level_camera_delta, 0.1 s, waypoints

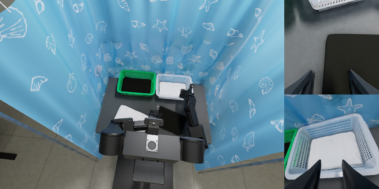R 366 1046 668, -5 53 85, 95 28 -13, 36. L 153 1229 544, 29 72 63, 91 0 -42, 62. Camera 1257, 1 86 51, 100 -2 0

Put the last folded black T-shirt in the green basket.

R500500500500500500499 L502501501500500500501
